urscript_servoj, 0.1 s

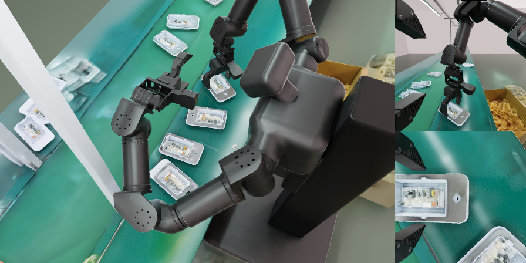R joints 43 -140 2 -123 -2 -1 27, 333 -314 23, 5 -3 -100, 53 85 0, 107. L joints -67 48 -54 -115 2 -29 -44, 347 -68 388, 0 -95 -30, 0 30 -95, 108. Camera -8 586 1219, 23 -45 -86, -90 -44 -1
servoj([0.7425, -2.4518, 0.0303, -2.1492, -0.0407, -0.0169, 0.4756]) # right
rq_move(2) # right
servoj([-1.1729, 0.8439, -0.9473, -2.0033, 0.0310, -0.5041, -0.7658]) # left
rq_move(0) # left

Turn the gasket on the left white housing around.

servoj([0.7383, -2.4540, 0.0303, -2.1512, -0.0421, -0.0160, 0.4781]) # right
rq_move(1) # right
